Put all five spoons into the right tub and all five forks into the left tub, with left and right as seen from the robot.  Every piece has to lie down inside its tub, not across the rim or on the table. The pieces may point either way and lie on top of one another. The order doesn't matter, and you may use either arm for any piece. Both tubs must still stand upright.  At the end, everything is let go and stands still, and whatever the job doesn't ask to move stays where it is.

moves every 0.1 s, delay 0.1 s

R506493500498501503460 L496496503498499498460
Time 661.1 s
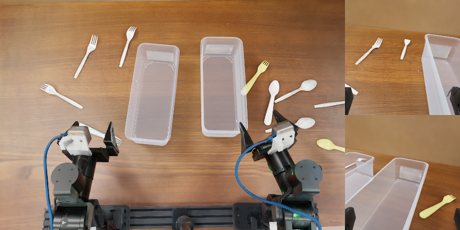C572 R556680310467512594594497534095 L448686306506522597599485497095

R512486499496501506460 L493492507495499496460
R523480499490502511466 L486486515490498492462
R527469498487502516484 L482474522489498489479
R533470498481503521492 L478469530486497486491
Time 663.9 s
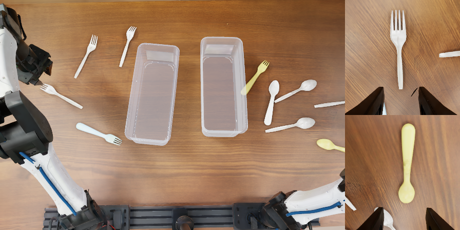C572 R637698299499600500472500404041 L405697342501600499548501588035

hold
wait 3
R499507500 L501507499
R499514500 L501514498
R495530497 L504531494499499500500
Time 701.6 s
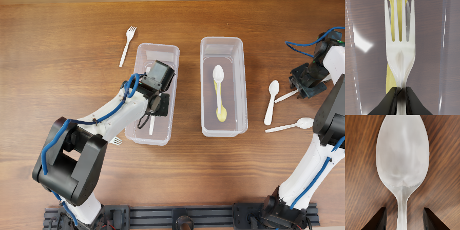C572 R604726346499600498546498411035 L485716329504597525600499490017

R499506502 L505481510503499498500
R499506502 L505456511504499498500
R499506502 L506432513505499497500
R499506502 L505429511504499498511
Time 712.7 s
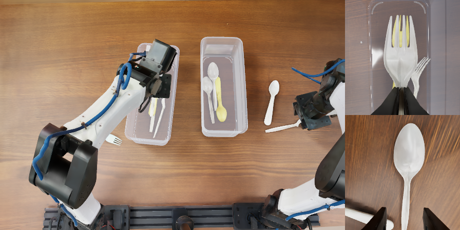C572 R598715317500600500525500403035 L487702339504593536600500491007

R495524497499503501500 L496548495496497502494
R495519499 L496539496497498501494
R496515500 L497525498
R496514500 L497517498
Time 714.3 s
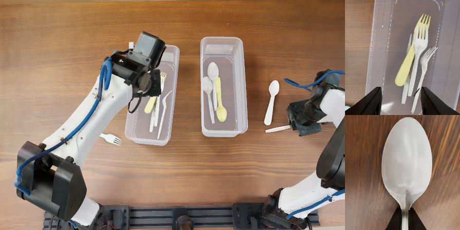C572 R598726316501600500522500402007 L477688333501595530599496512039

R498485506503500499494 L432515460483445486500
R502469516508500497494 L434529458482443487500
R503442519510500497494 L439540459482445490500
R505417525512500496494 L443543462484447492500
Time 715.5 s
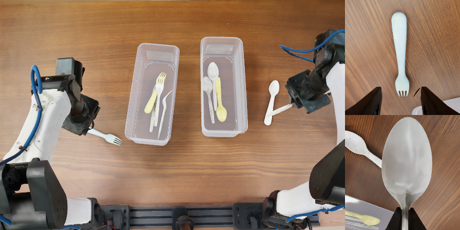C572 R580692326500600500554500416007 L439704310498600498539502592039

R423489548504445499494 L500503500
R422488548505443499494 L500503500
R426491543504445499494 L501502500
R429494538503447499494
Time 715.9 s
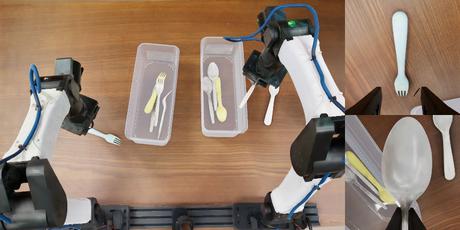C572 R557691340499600502588502453007 L439704310500600498537502593039

R449498522499458499494
R465501510497468499494
R483498504499481499494
R490495504501489500494
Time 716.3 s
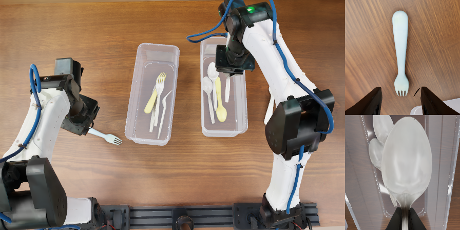C572 R541694346500600497600500491007 L439705310500600497537502593039

R493492503502493500494
R493492503502495500494
R493493502502496500494
R494493502502497500494
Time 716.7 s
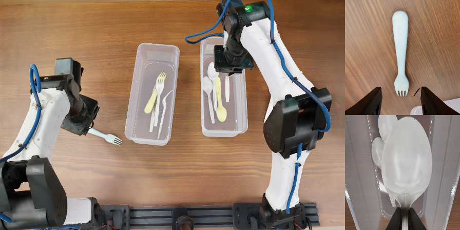C572 R540693347500600498600500497007 L439705310500600497537502593039

R495494502
R498496501
R499498500
hold
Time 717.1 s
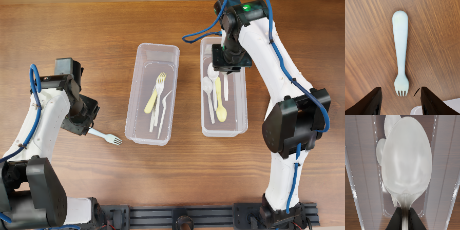C572 R539692347500600499600500499007 L439705310500600497537502593039

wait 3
R500509500 L501508499
R500520499 L501516498
R501539496 L504530493
R503551492 L506539490
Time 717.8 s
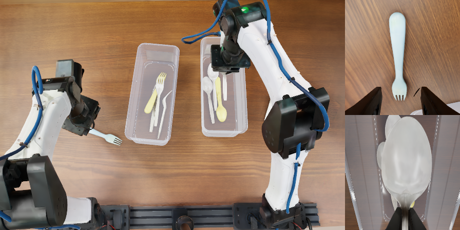C572 R538698349500600500600500499007 L439709310500600500537500593039

R503551490498501499494 L506538489
R503548490 L505533490
R503540491 L504525494
R503535491497502500494 L504520495
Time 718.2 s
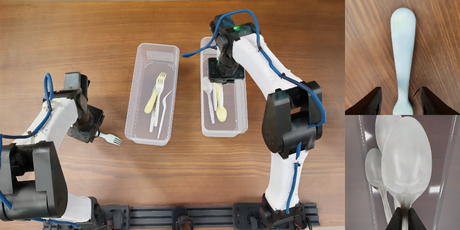C572 R538713348500600501600500499007 L439722308500600498535501594039

R503526492497502500494 L503516497
R503520492497501499494 L503514497
R502513493497501500519 L503511497
R502509494498501500519 L503510497
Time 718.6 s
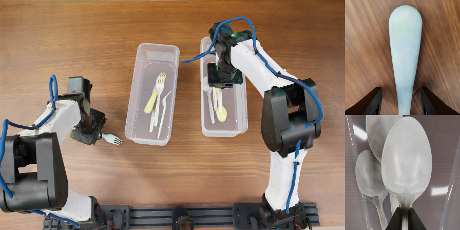C572 R539717347500600501600500499009 L439725308500600498535502594039

R500497500500501501513 L503510496
R499486506503501502500 L503510496
R497463510505501502500 L503510496
R496443513507501503500 L503510496
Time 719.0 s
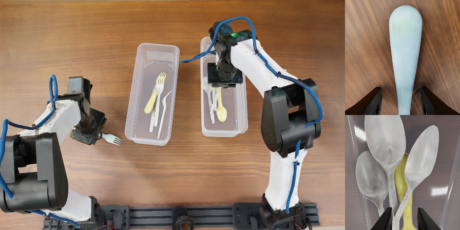C572 R539715348500600500600500499024 L439725308500600498535502594039

R498431509506502502515 L503510496
R500426502505502502515 L503510496
R511435495504503502508 L503508496499501500461
R522446491504504501500 L503507496499501500461
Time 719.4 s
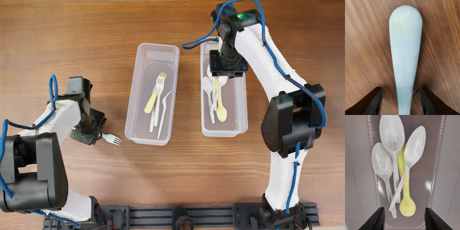C572 R539698348500600499600500499039 L439725308500600498535502594027

R543464489503507501500 L505504497500502499485
R561476492505509501500 L505503497499502499487
R575494490503510501500 L502489506504501500487
R578510486500510500500 L499476515509501500487
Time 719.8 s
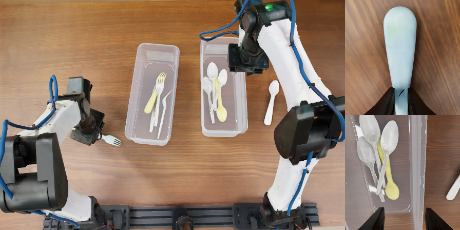C572 R552688345500600500600500491039 L439725307499600498535502594014

R572531486498508500500 L494451518511501500490
R565545485498506501500 L489428521512502501490
R547538486498504501500 L484417517510502501490
R532526487 L481418510506502501490
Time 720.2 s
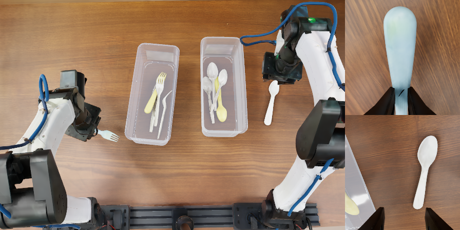C572 R579701342500600498598499478039 L437709310500600503534497594014

R516512493 L485436500501503501490
R506507493 L489452497499504500490
R503503494 L502470500500509500490
R503502495 L513480507501514500490
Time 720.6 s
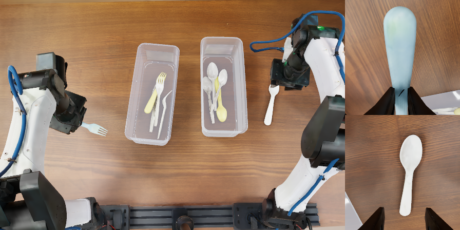C572 R581704342500600498598499479039 L434694308501600498535501594014

R503502495 L534486520503527500490
R503502495 L552488531503538500490
R502500496 L566490539503547501490
R501497499 L572490542504552501490
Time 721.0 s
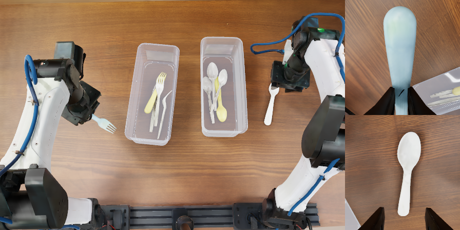C572 R582705340500600497598499479039 L445691315500600499558500581014

R500495500 L575490542504554501490
R500496501 L575490541504555501490
R499497501 L569493535502553501490
L564496530501551501490
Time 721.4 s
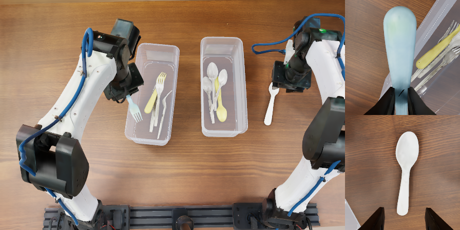C572 R582705340500600498598499479039 L471690330501600501592499539014

L545500517499540502490
L530502508498531502490
L513499501498519501490
L507496502501512500490
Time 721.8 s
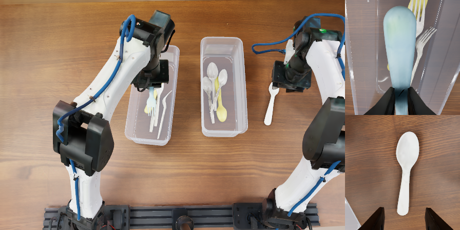C572 R582704340500600498598500479039 L485693336500600498600501503014

L504493502501507500490
L504493502501505500490
L504493502502505500490
L504495501501504500490
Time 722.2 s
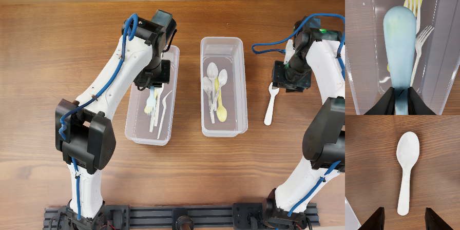C572 R582704340500600498598500479039 L485693336499600497600501498014

L503496500501503500490
L502497501
hold
hold
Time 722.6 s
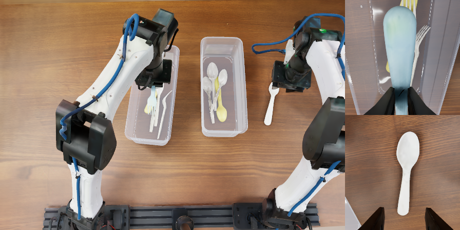C572 R582704340500600498598500479039 L486692336500600498600500495014

hold
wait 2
R500508498500501500500 L499510499
R500516496 L499520499500501500490
R499531489499503500500 L497538496
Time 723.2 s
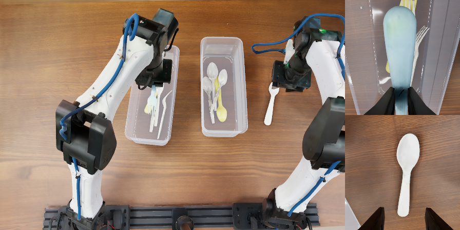C572 R582706341500600499598500479039 L487693337500600499600500494014

R498540483499505500500 L495549493498502501490
R498539483498505500500 L494552491498502501490
R498533485498505500500 L493550491498502501490
R499525492499504500500 L493542491497502502490
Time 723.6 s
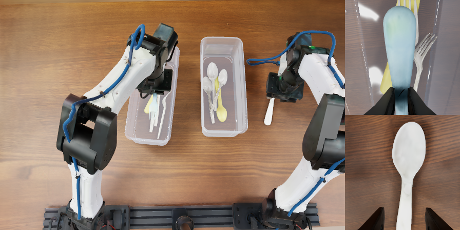C572 R582718337500600500597500477039 L487709337501600500600499492014

R500523493498503500500 L493536492497501502490
R500522494498502500500 L494525494
R500523493497502500500 L494517495
R499523491495502501500 L495509495498500501515
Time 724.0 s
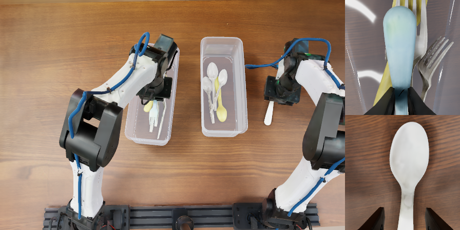C572 R582722337500600503597500476039 L486716336500600499600500491014

R499521491495502501500 L494508495498499501515
R499519492495502501500 L497495501501499500512
R500516492495502501500 L500482507504499498500
R500515492495502500500 L501459510506499498500
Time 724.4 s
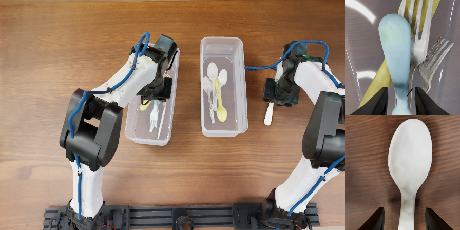C572 R582724337500600502597500476039 L487716336500600499600500490028

R500514493496502500500 L503437513507499497500
R500514493496502500500 L500425507506499497540
R500514492496502500500 L497421502506499497540
R500510493496502500461 L483433493506499498540
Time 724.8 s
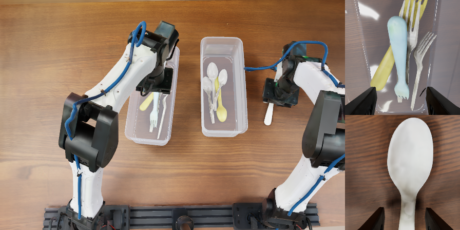C572 R582725337500600501597500475039 L487701337499600498600500490058

R500504496497501500461 L472446489506499498527
R500503497498501500485 L451464484505500499515
R500502497498501500488 L433477483505499499500
R501489504502500500488 L420492479
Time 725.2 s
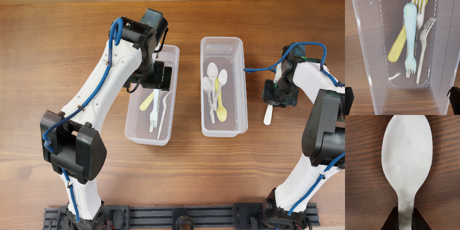C572 R582726336500600501597500474013 L478686332501600500600499491094

R502475512506500499488 L418500479501501501500
R503451516508500498490 L424505479499503501500
R504426521510500498490 L430507480499504501500
R504410522511500498490 L448507484499505501500
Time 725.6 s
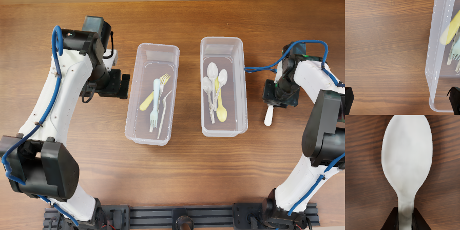C572 R581722335499600497597500474013 L452687326500600498600500495094

R503408517510500498490 L464505488500505500500
R502429506505500499490 L482501493501504500500
R501447500502500499490 L490499494502503500500
R493467500501499499490 L495498495
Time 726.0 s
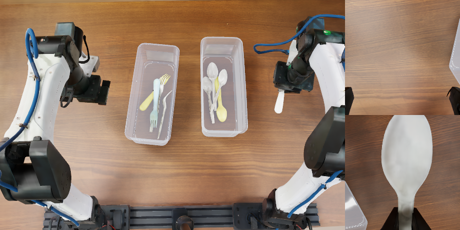C572 R582699337499600499597500474013 L441689323500600496600499491094

R486478503502498499490 L495498495
R465483509504494499490 L495497496
R446484514505491499490 L495497496
R430484519506489500490 L496497497
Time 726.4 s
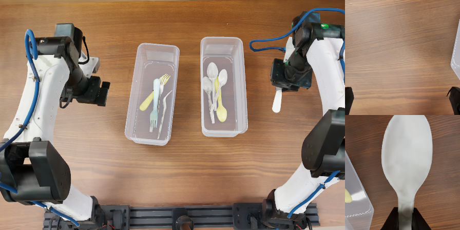C572 R575695337499600497597500478013 L441689323500600496599499489094

R424486520505489500490 L498498498
R427491517503490500490
R431495514501491500490
R451497508500495499490
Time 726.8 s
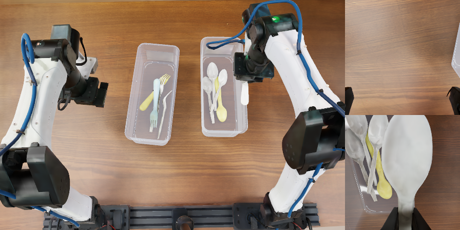C572 R550693341499600500600501493013 L440689322500600498599500490094

R466498505500497499490
R484496502
R492494504
R496492504
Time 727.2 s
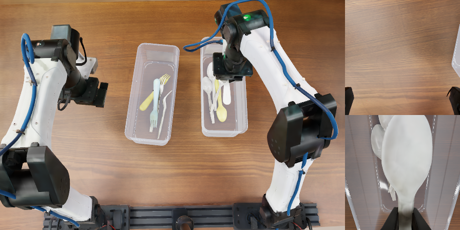C572 R539694342500600497600500497013 L440689322500600498599500490094

R496493504
R496494503
R496494503
R497495503
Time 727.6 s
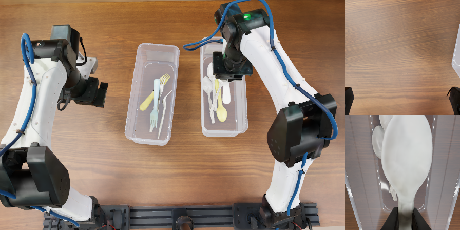C572 R539693342500600498600500497013 L440689322500600498599500490094

R499497502
hold
hold
hold
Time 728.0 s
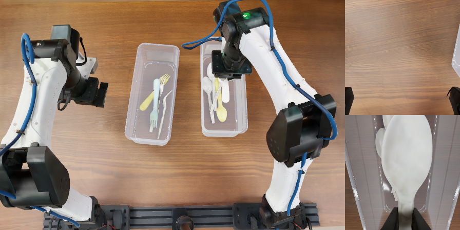C572 R538692343500600499600500497013 L440689322500600498599500490094

R501509500
R501519499
R502538496
R503551491497499499490
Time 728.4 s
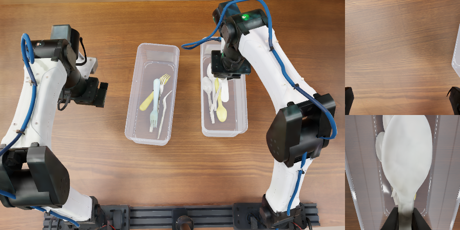C572 R538695344499600501600501497013 L440689322500600498599500490094

R504553489497498499490
R504551490497498499490
R504544490497498499490
R504538490497498499490
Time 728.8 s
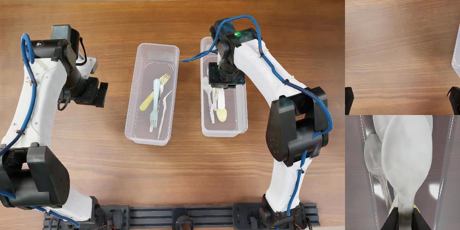C572 R538711343499600501600501497013 L440689322500600498599500490094

R504525492497498499490
R504516493497498500490
R503509494498498500517
R503507494499498500517
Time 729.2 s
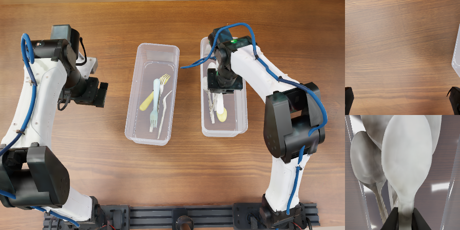C572 R539717343500600500600500498014 L440689322500600498599500490094

R501492501502499501513
R498476509506499502500
R498448511507499503540
R497422514508499503540
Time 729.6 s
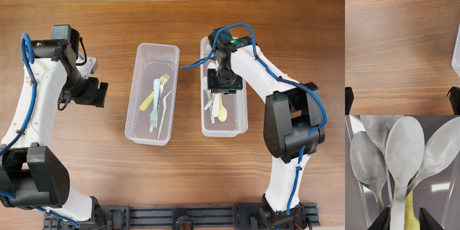C572 R539716342500600499600500498039 L440689322500600498599500490094

R501414507508499503540
R506417500507499502528
R526438489505499502516
R543457487506499502500
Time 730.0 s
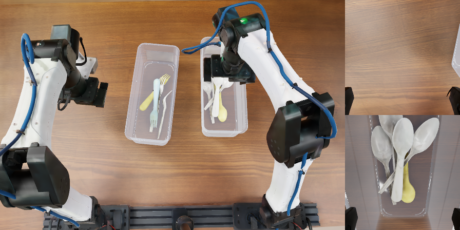C572 R540693341500600499600500499094 L440689322500600498599500490094

R563476484504499501500
R574490478
R559501480498497500500
R542506486498495500500
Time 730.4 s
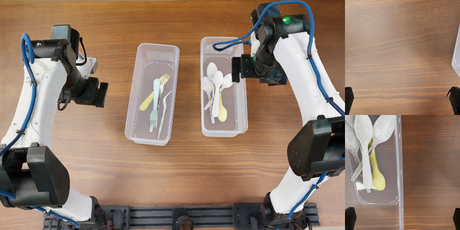C572 R562689336500600499600500494094 L440689322500600498599500490094

R519502492499495500500
R508498495501495501500
R504495497502497501500
R504495497
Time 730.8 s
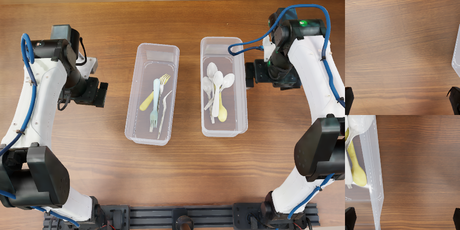C572 R566691335500600497600500499094 L440689322500600498599500490094

R504495497
R504495497
R502495497
R501495499
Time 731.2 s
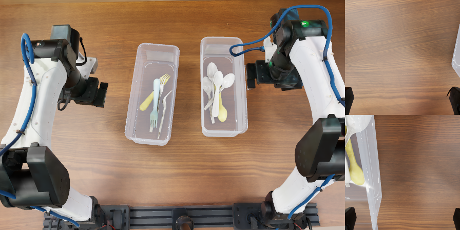C572 R567691335500600497600500499094 L440689322500600498599500490094

R500497500
hold
hold
hold
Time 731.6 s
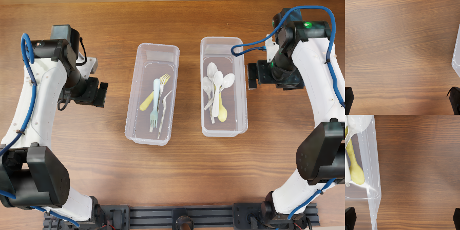C572 R567690335500600498600500500094 L440689322500600498599500490094

hold
hold
hold
hold
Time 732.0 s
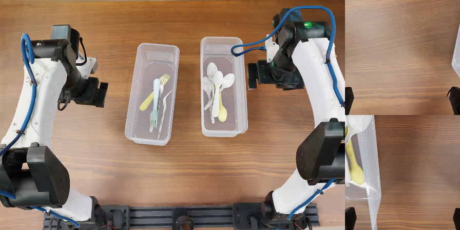C572 R567690335500600498600500500094 L440689322500600498599500490094

hold
hold
hold
hold
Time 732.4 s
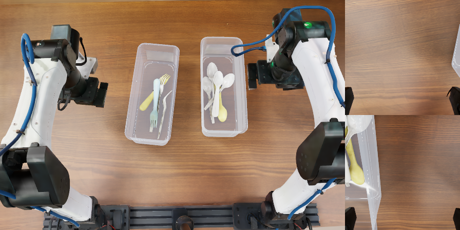C572 R567690335500600498600500500094 L440689322500600498599500490094

hold
hold
hold
hold
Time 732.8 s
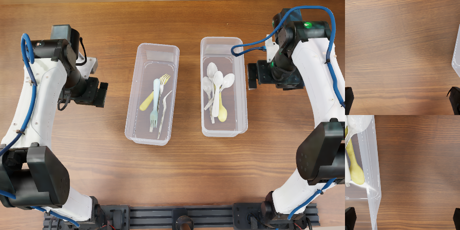C572 R567690335500600498600500500094 L440689322500600498599500490094

done
